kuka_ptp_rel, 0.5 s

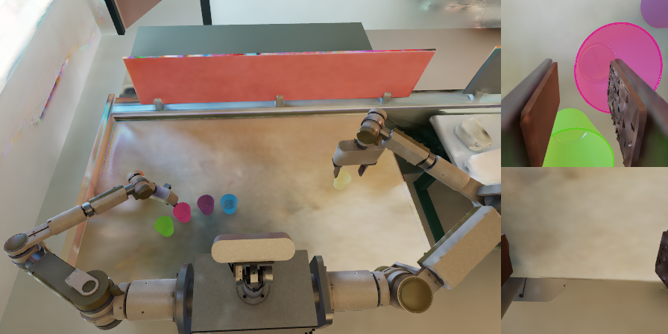R joints 24 38 -106 -71 -104 -126, 423 -371 402, 0 -1 -100, 3 -100 1, 84. L joints 14 31 -112 -80 67 -30, 461 331 138, 13 -21 -97, -41 -90 14, 27. Camera -141 16 1335, 54 -3 -84, -4 -100 1

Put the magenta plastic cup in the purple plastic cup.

L: PTP_REL {A1 0.80, A2 -0.55, A3 0.18, A4 0.72, A5 -0.05, A6 -0.44}
L: GRIP(25.6)
